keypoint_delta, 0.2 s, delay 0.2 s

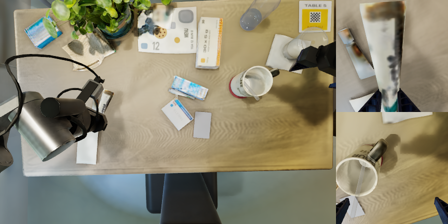R 337 454 64, 0 100 0, 93 0 -38, 102. L -248 619 -43, 2 100 3, 91 -1 -42, 20. Camera 699, -2 100 -5, 100 2 0

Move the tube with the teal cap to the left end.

R500500500496500502505500498 L449500502494501507503501495
